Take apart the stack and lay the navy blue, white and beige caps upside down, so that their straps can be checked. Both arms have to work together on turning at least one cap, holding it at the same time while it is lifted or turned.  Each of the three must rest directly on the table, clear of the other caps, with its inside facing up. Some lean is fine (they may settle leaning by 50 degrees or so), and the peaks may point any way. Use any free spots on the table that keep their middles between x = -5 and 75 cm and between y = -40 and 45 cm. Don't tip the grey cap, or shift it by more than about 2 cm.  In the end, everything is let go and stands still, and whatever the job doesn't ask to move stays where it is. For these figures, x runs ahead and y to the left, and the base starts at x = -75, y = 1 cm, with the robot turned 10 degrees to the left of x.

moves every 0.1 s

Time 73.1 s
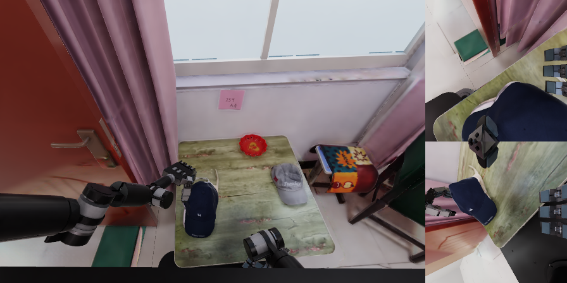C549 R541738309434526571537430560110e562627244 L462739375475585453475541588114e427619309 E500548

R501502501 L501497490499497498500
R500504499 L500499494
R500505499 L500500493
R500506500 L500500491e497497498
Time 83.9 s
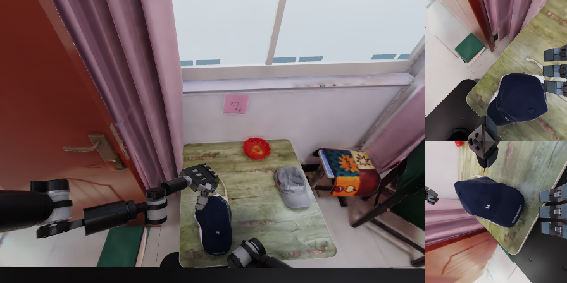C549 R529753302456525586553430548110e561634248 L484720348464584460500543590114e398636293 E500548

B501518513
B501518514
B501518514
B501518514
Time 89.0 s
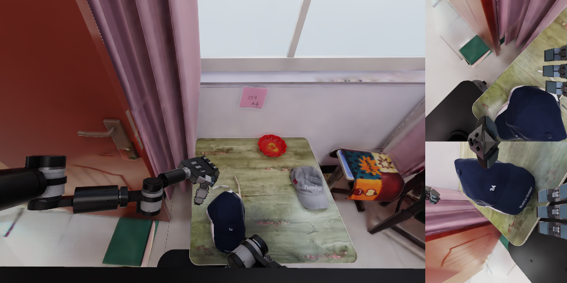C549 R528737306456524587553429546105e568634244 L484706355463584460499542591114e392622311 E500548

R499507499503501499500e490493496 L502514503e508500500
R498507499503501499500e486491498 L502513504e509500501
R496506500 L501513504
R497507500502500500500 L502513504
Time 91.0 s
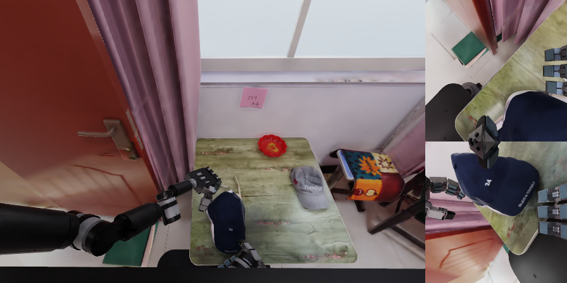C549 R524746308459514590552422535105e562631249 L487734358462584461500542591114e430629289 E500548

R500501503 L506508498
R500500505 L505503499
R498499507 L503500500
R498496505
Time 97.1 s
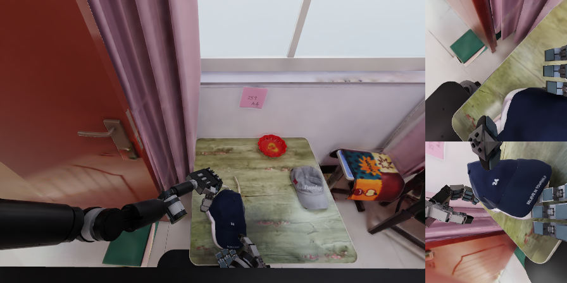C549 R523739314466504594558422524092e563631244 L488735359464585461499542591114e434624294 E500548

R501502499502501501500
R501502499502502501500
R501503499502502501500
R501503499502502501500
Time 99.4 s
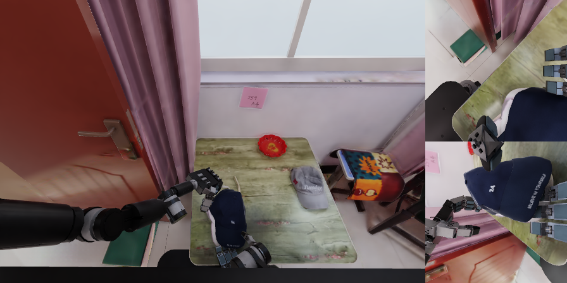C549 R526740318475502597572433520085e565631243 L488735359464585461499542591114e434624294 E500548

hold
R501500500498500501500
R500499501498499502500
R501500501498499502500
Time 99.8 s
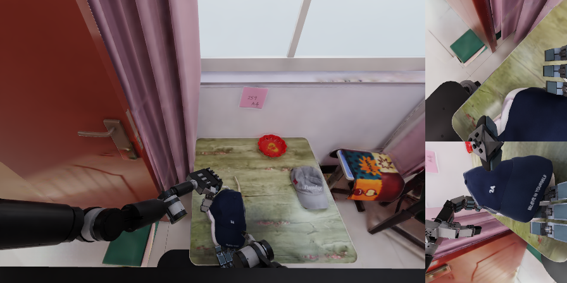C549 R526739318474503596574436522085e564631243 L488735359464585461500542591114e434624294 E500548

R501500501e494496502
R500500501499500501500e492495502
hold
hold
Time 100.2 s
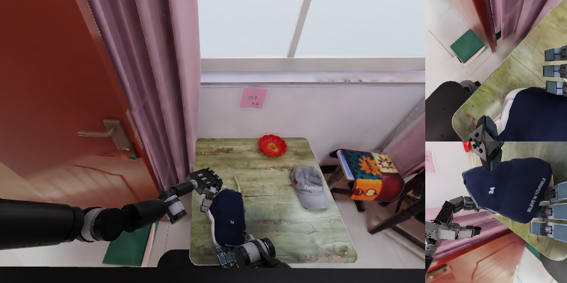C549 R526740318473504596574437523085e562630244 L488735359464585461500542591114e434624294 E500548

hold
hold
R498495501500498498506
R496490503501496495506
R495489505502495494500
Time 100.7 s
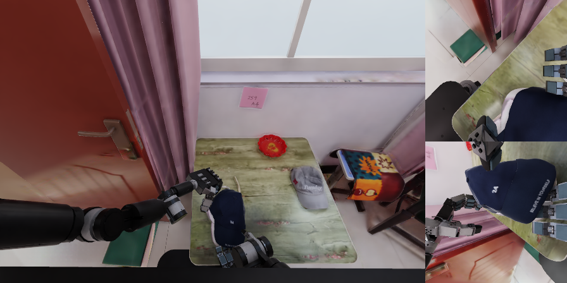C549 R526737319470505595570434525089e561629244 L488735359464585461500542591114e434624294 E500548

R494490506502494493500
R493491507502494492505
R492491507502494492505
R492492507502494492500
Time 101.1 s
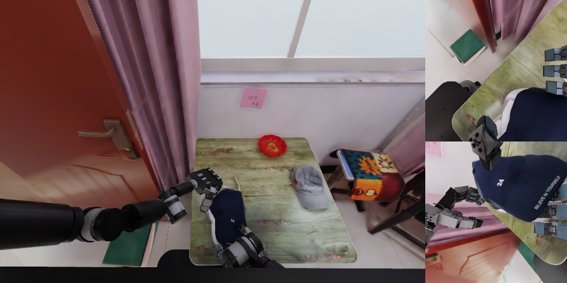C549 R523733321463506593560425529094e559628246 L488735359464584461500542591114e434624294 E500548

R493494506502494493500
R495497503502496496500e503504505
R498499502e505505502
hold
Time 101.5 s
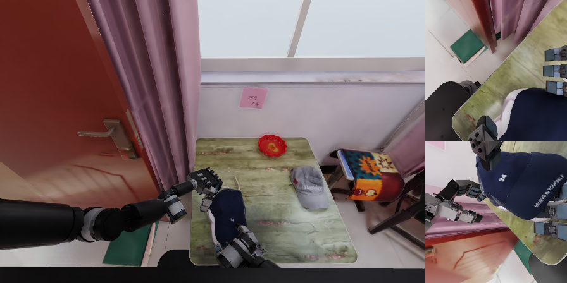C549 R521732322460507591555422530093e559629248 L488735359463585461499542591114e434624294 E500548

hold
hold
R501506498502500501483 L499500500
R503511495505500502483
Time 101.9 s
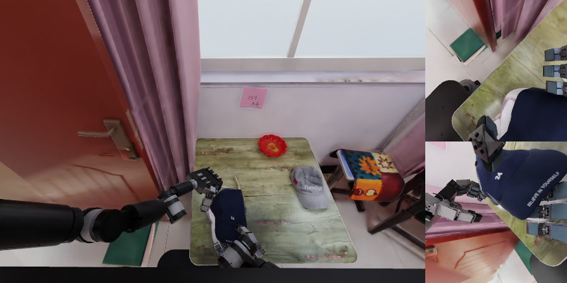C549 R520733323459503591556422527075e560629247 L488734359465585460499542591114e434624293 E500548

R503512494505500503500 L498501501
R502512496502500501480 L498500502
R501512500501500500481 L497500502
R498509504500500500483 L496501501
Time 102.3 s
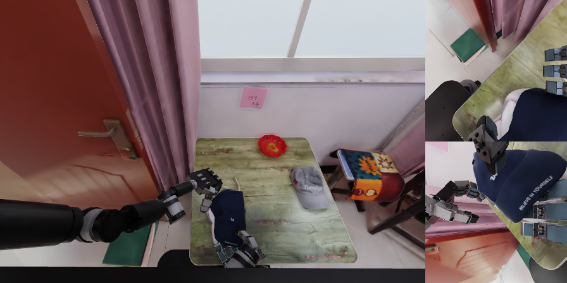C549 R521738321460500592557422525045e562631248 L488735359464584460499543590114e434625293 E500548

R498506508500500500480 L496500502
R497503508500500500489 L496500502
R497501507500500500486 L496500502
R498500506500500500495 L496500502
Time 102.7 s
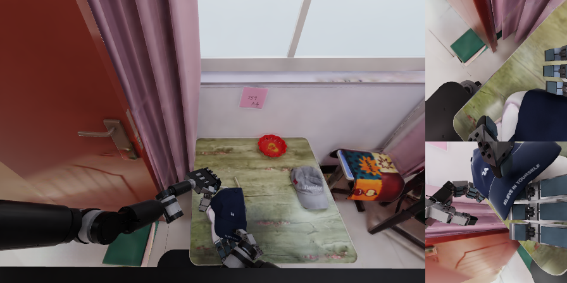C549 R520739324459499591557422525018e561631252 L486735360464584460499543590114e432626292 E500548

R499500503500500500493 L497500502
R499500503500500500496 L495498502
R499501502 L492495503
R498502503 L488495504
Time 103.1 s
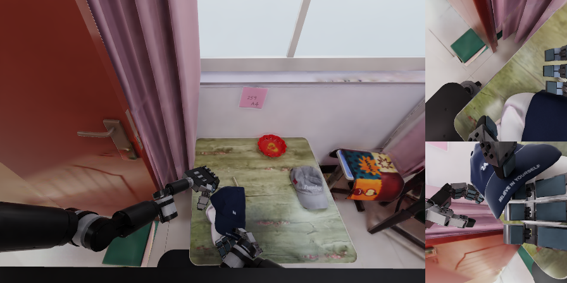C549 R520739326459499591557421525004e561630254 L485733361465584459499543590114e428629290 E500548

R499503502500500500496 L487495503
R499502501 L490496502
R499500501 L493494498503499501500
R500499500 L495491494504495499500
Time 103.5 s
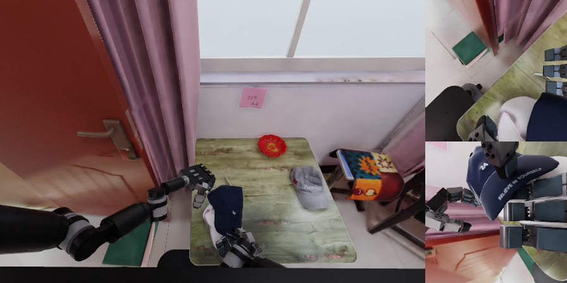C549 R519739326460499592557421525000e560630256 L480731362465585460498542591114e419634287 E500548

R500498499 L494491492505494498500
L494491490504494498500
R500500499 L497492492503495498500e494508477
R500497500 L499493490503496498500
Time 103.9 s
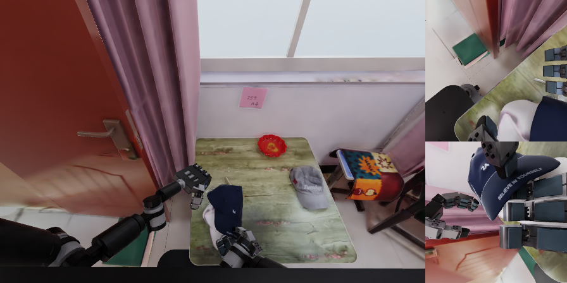C549 R520738327459499591557421524000e561630255 L477727359470588464490535593114e415639274 E500548

R500494501 L502491488502495497500
R500494501 L501490487503496498500
R500494501 L501489487503496498500
R501494501 L502490486502495497500
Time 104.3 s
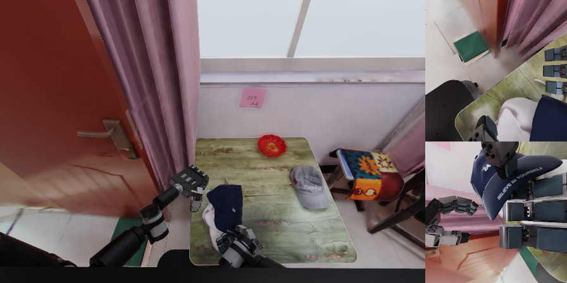C549 R520735328459498591557421524000e560630252 L476723355474590466484531594114e420639261 E500548

R500496500 L502492490502496498500e520495475
R501481504 L503485481504494497500
R502465509 L503476471506491496500
R502473507498502500500e501500491 L505483475504493495500
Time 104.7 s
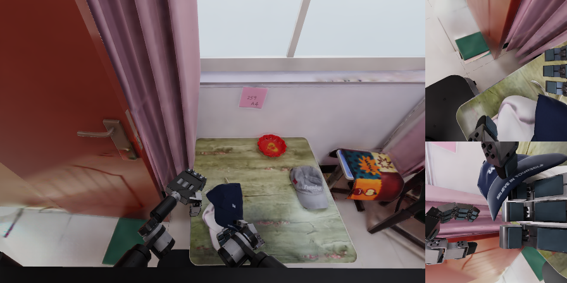C549 R520725331460499591557421524000e559629248 L476717347480593470477525594114e434633246 E500548

R501486503497502500500e502502501 L505491485502496496500
R501489504497502500500 L504491490501497498500
R502488505497503500500 L504491491501497498500e501496486
R501488505497502500500 L503491492502497498500e499497486
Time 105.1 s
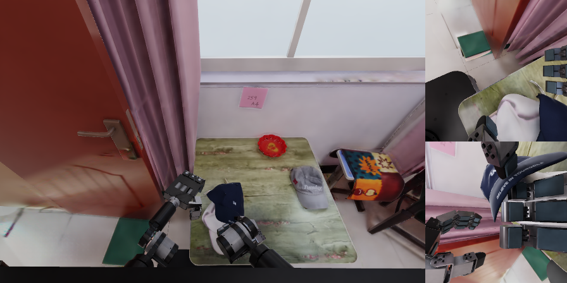C549 R521720333462503593557422526000e559629249 L475714343482594472472522593114e439629239 E500548

R501488505496502500500 L503491491502497497500
R501488506496502500500 L503491491502497497500
R500490505498502500500 L504491493502498497500
R500491504498502500500 L504495497
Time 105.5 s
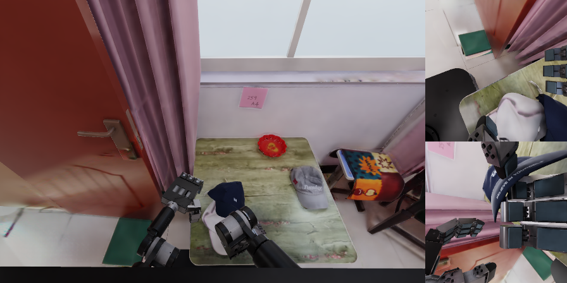C549 R521715335465507593558423528000e556627251 L475712340485595474469521593114e439627235 E500548

R501489504497502500500 L503497500
R501488506497503500500 L503497500
R500488505496503500500 L503497500
R500487505496502500500e498500510 L503497500e491505498
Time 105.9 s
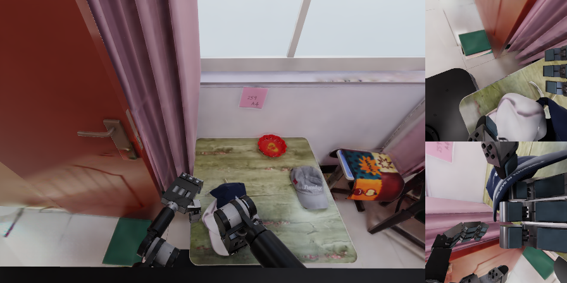C549 R522710337469512594559425529000e554625255 L475712340485595474469520593114e439627235 E500548

R501488506497502500500e499500510 L503497500e491506498
R500488506497502500500 L502498500
R501490504
R501490504498502499500
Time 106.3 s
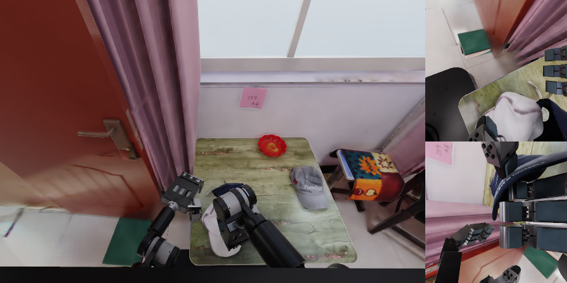C549 R522705340472516595560426530000e553624258 L476711340486596474469520593114e437628234 E500548

R501489505497502499500
R501488506497502500500
R501488506496502500500
R500488506496502500500
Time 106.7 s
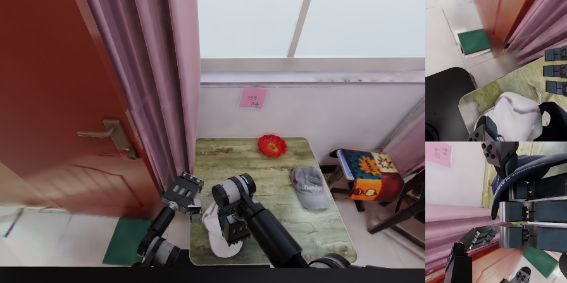C549 R523700342474520594560427532000e551623262 L476711340486596474469521593114e437628234 E500548

R501488506497503500500
R501488505497502500500
R500490504498502500500
R501490505498502500500
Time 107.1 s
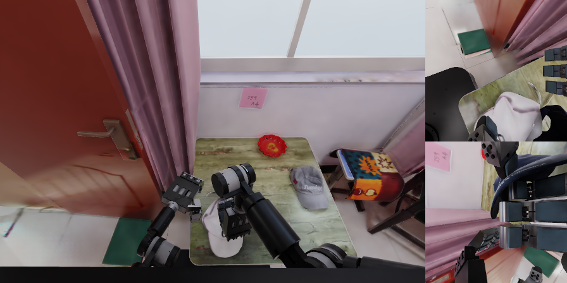C549 R523695344478524594561428533000e550621268 L476711340486596474469521593114e437628234 E500548

R501489505496502500500
R501488506496503500500
R501487506497502500500
R501487506497502500500
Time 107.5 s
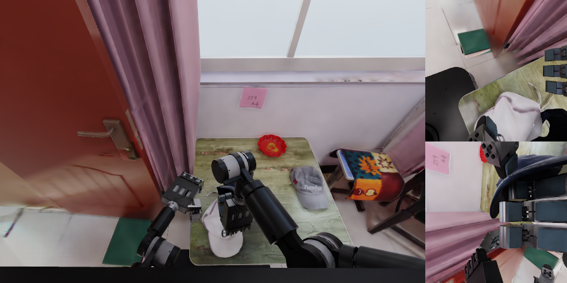C549 R524689347481529594562430534000e548618273 L476711340486596474469521593114e437628234 E500548

R501488506496503500500
R500488506496503500500
R500491505497502500500
R501491505497502500500
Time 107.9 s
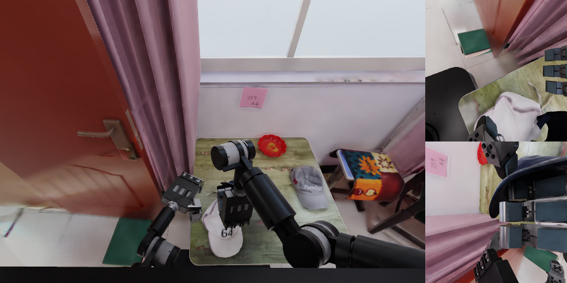C549 R524684349485534593564432536000e547614279 L476711340486596474469521593114e437628234 E500548

R502489506496503499500
R501488508495503500500
R501489507496503500500
R501490506496503500500e495483514
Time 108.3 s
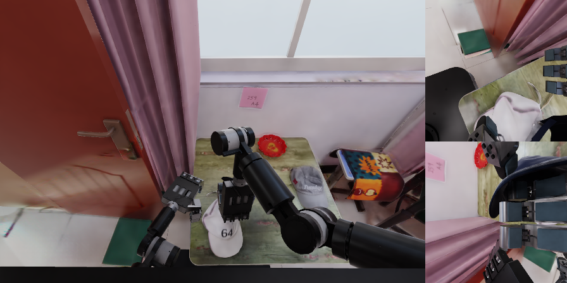C549 R524680352489540591565434537000e546609286 L476711340486596474469521593114e437628234 E500548

R501491505496503500500e495483513
R501491506497503499500
R500495503
R500495503498501500500
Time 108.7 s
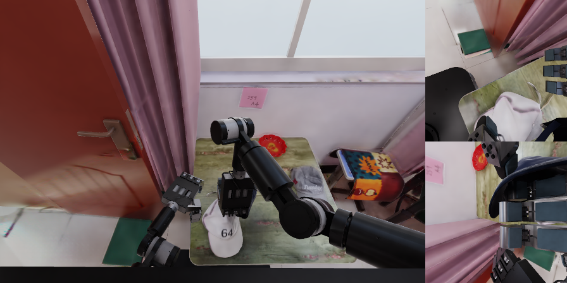C549 R524677354492544590566435537000e545604291 L476711340486596474469521593114e437628234 E500548

R501495503497502500500
R500495504497502500500
R500495504
R501495503498501500500e498490506
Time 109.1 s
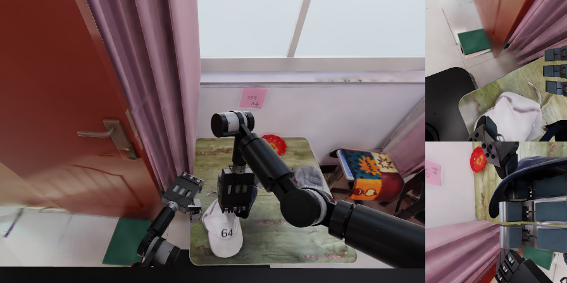C549 R525675355495547588567436538000e546601295 L476711340486596474469521593114e437628234 E500548

R501496502e498489506
R501496503499501500500
R500497502498501500500
R500497502
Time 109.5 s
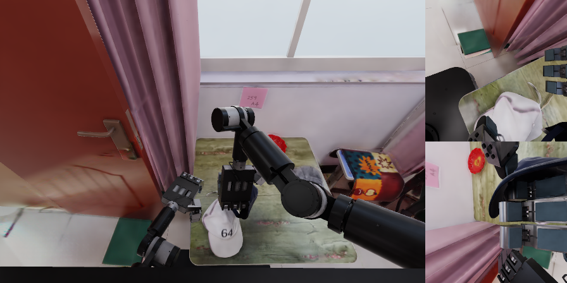C549 R525673356496549587567437539000e546597298 L476711340486596474469521593114e437628234 E500548

R501497502499501500500
R500498501
R500498501499501500500
R501498501
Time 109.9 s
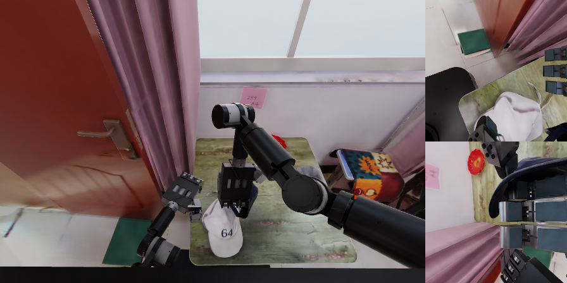C549 R525672357497550586568438538000e547596300 L476711340486596474469521593114e437628234 E500548

R500499501499501500500
R500499501
R500498501499500500500
R500498501
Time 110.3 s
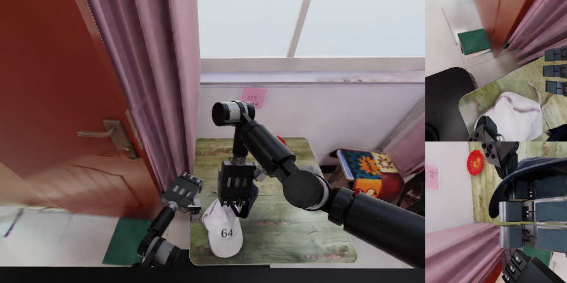C549 R525671357498551586568438539000e547595301 L476711340486596474469521593114e437628234 E500548

R501498501499501500500
R501499501
R500499501499501500500
R500498501e501492506
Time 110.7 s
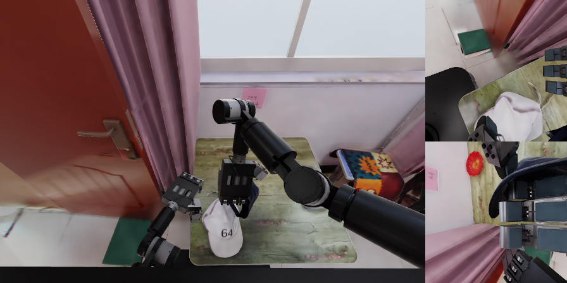C549 R526670358499553585569439539000e548594303 L476711340486596474469521593114e437628234 E500548

R500498501499500500500
hold
hold
hold
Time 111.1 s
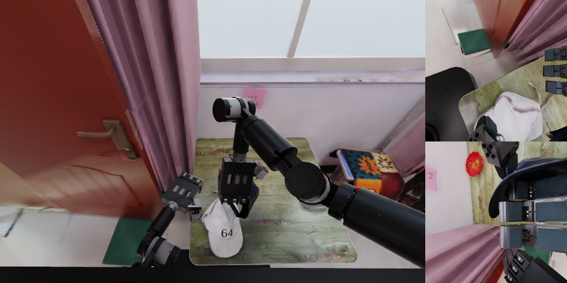C549 R526670358499553585569439539000e548592304 L476711340486596474469521593114e437628234 E500548

hold
R505500503499505502500
R510500507499510503500
R511500508499512503500
R507500505499507502500
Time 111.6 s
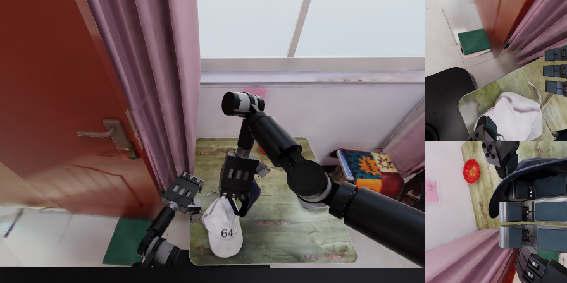C549 R529669361508554584575442530000e549593305 L476711340486596474469521593114e437628234 E500548

R507500505500507502500
R509499507500510503500
R511499508499511504500
R507500505499507503500
